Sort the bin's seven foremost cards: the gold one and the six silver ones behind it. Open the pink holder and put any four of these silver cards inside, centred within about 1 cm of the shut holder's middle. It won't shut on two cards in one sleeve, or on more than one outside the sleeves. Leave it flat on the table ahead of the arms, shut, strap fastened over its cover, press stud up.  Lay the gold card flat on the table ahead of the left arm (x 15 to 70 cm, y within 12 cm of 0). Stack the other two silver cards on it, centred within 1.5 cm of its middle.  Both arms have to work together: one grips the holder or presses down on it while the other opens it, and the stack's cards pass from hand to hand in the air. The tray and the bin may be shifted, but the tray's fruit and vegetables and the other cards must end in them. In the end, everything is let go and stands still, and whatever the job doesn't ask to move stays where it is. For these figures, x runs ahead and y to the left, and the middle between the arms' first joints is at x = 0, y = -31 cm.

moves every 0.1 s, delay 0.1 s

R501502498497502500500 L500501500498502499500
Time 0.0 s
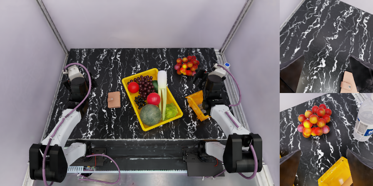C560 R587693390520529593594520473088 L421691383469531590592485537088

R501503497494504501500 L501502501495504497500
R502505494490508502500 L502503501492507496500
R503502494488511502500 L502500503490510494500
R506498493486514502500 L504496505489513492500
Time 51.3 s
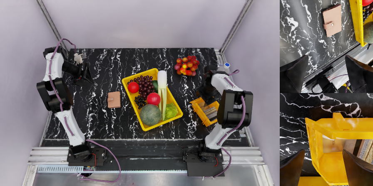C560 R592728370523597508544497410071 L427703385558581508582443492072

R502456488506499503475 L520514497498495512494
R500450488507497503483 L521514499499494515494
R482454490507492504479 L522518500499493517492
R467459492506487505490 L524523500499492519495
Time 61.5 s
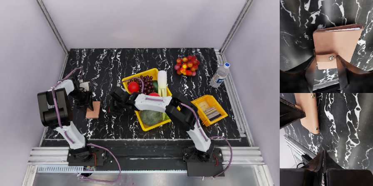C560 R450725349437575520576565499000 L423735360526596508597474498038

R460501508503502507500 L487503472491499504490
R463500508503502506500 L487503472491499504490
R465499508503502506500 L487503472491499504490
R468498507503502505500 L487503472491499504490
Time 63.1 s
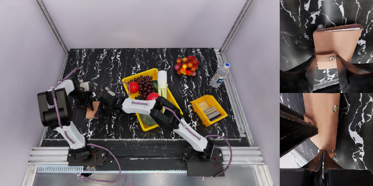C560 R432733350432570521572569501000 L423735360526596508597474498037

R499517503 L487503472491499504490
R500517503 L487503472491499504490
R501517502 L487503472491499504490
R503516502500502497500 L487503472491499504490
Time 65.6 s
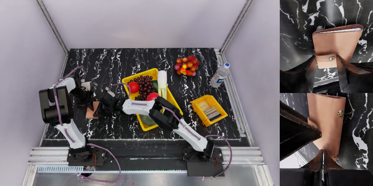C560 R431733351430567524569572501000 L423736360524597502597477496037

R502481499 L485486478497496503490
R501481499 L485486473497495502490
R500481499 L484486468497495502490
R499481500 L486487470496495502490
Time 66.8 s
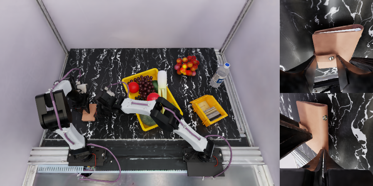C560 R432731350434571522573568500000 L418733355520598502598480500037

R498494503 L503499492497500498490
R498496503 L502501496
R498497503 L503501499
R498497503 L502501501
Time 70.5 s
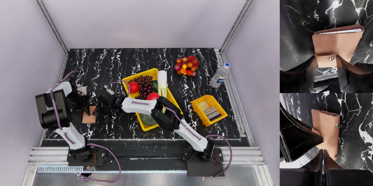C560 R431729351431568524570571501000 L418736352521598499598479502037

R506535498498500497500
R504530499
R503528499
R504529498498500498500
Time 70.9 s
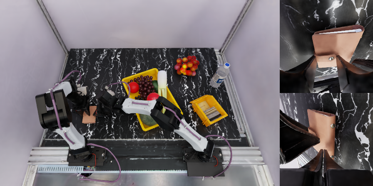C560 R431730351431568524570571501000 L418736352521598499598479502037

R504529497498500497500
R504529497498500497500
R503527497498500497500
R503523498498500497500
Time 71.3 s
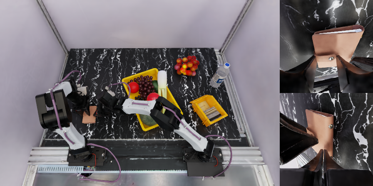C560 R431732351431568524570571501000 L418736352521598499598479502037

R503519499498500498500
R504515499498500497500
R505515498498500497500
R505515497498500496500
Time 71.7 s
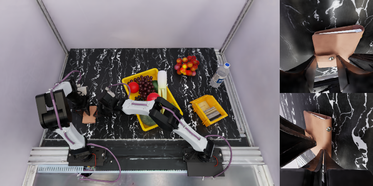C560 R431733351430567524569572502000 L418736352521598499598479502037

R505515497498500496500
R506514497498500496500
R506514497498500496500
R506514497498500496500
R506514497498500496500
R506514498498500496500
R506514497498500496500
R506514497498500496500 L500500501500501496490
R506514497498500496500 L500500501500501492490
R506514498498500496500 L500499501500501488490
R506514498498500496500 L501498501500501483490
R506514497498500496500 L501498501500501481490
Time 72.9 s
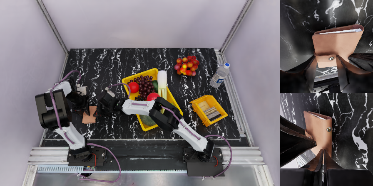C560 R431734351429567524569573502000 L418736352524597499597476502037

R506514497498500496500 L501498501501501480490
R506514497498500496500 L501498501501501480490
R506514498498500496500 L501498501501501479490
R506514497498500496500 L502498501501501479490
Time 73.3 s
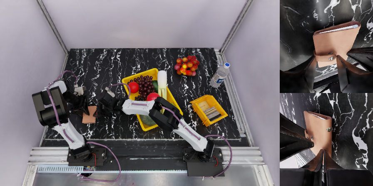C560 R431734351429566524569573502000 L418735352539592499592461502038

R506514497498500496500 L502498501501501479490
R506514497498500496500 L502498501501501480490
R506514497498500496500 L502497501502501479490
R506514498498500496500 L502497501502501479490
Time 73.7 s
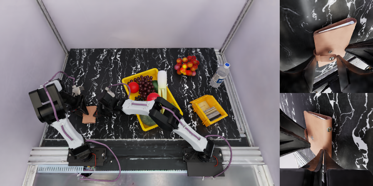C560 R431734351429566524569573502000 L418734352553585499585447503039

R506514497498500496500 L503497502502501480490
R506514497498500496500 L503497502502501482490
R506514497498500496500 L503498501502500484490
R506514497498500496500 L503498502503500487490
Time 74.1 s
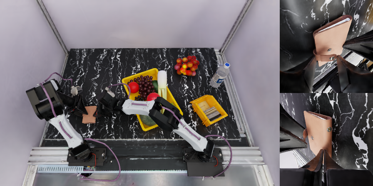C560 R431734351429566524569573502000 L417734352566575498575434503040

R506514498498500496500 L503499503503500490490
R506514497498500496500 L504499503503500493490
R506514497498500496500 L504500503503500494490
R506514497498500496500 L504500503503500494490
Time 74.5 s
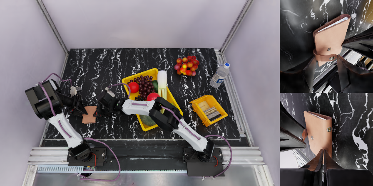C560 R430734351429566524569573502000 L417733352568573499573432503040

R506514498498500496500 L503500503503500494490
R506514498498500496500 L504500503502500494490
R506514497498500496500 L504500503502500494490
R506514497498500496500 L504500503503500494490
R506514497498500496500 L503500503503500494490
R506514498498500496500 L503500503503500494490
R506514497498500496500 L504500503503500494490
R506514497498500496500 L504500503502500494490
R506514497498500496500 L504498503503500494514
R506514498498500496500 L504497503503500494500
R506508498498500496500 L503496503502500494509
R505502499498500496500 L503494502502500495500
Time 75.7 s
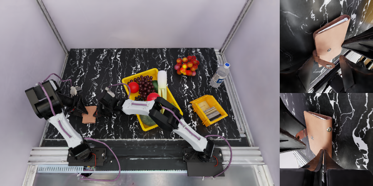C560 R430734351429566524569573501000 L417734352569573499573432503051

R505497499498500495500 L496493504502499497500
R505492499498500495500 L490491507502497500500
R508492499498500495500 L486490510502496502493
R512492500499500496500 L483489513502495505493
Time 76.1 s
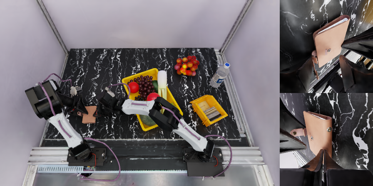C560 R430734351430567524569572501000 L417734353568573499573432503050

R511492500499500497500 L486491515502495508488
R511492500499500496500 L493492515501496509492
R511496499499500496500 L497491515500497509490
R510500499499500496500 L500490515501498508495
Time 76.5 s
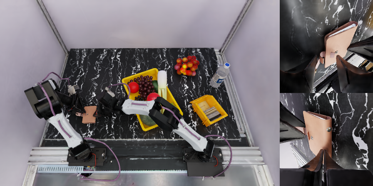C560 R430734351430567524569572501000 L413735355562578501578438506037

R509504499499500496500 L500489514503499506500
R509507499499500496500 L498488512504499504500
R509507499499500496500 L497487510505499502500
R509507499499500496500 L497487510506500502500
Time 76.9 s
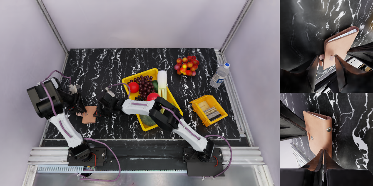C560 R430734351429567523569573501000 L414736357558581499581442509033

R509507499499500496500 L497487509506500501500
R509506499499500495500 L497487509506501501500
R509507499499501495500 L497487508505501501500
R509507499499501495500 L499488505504501500500
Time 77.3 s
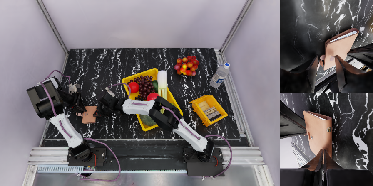C560 R430734351429566523568573501000 L413735358556582502582444508033

R509506499500501495500 L501491502
R509506499500501495500 L503495498
R509507499499501495500 L504497496498500497500
R509506499499501495500 L504498496498500497500
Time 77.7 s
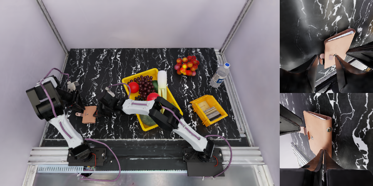C560 R430734351429566523568573501000 L412733360555583505583445505033

R509507500499501495500 L503499498
R509506499499501495500 L502500499
R508506499500501495500
R509507499499501495500
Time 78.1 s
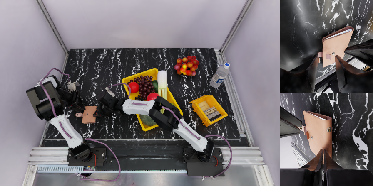C560 R430734351429566523568573501000 L413732359556583504582444506033

R509506499500501495500 L501502500
R509506499500501495500 L500502500
R509507500499501495500 L500502500
R509506500499501495500 L500502500
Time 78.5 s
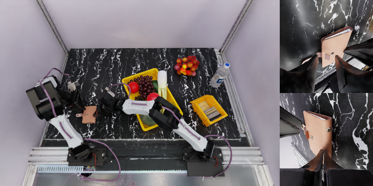C560 R430734351429566523568573501000 L413732359557582504582443506033

R509506499499501495500 L500502500
R509506499500501495500 L500502500
R509507499499501495500 L500502500
R509506499499501495500 L501505500499501500500
R509506499499501495500 L502508500
R509506499499501495500 L503511501499503500500
R509506499499501495500 L504512501500504500500
R509506499499501495500 L503510502501504500500
R509506499500501495500 L501507502501503500500
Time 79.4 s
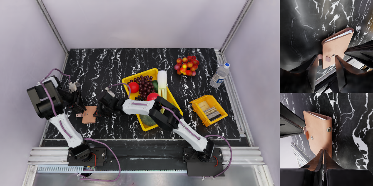C560 R430734351429566523568573501000 L414734359558582502581442506033

R509506499499501495500 L503505501
R509506499499501495500 L506504501
R509506499499501495500 L508503502
R509506499499501495500 L510503501
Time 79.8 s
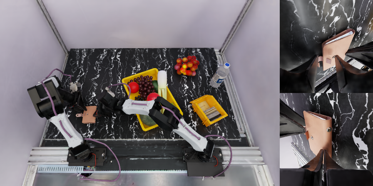C560 R430734351429566523568573501000 L415735359558582501581442504033

R509506499499501495500 L511502500
R509506499500501495500 L512502498
R509506499499501495500 L510502497
R509506499499501495500 L507501497
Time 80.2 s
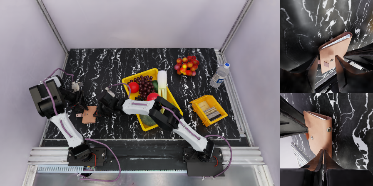C560 R430734351429566523568573501000 L417735360558581501581442503033

R509506499499501495500 L505496499
R509506499499501495500 L505492499
R509507499499501495500 L505488499
R509507499499501495500 L506485499
R509506499499501495500 L508480499
R509506499499501495500 L511475499
R509507499499501495500 L514472499
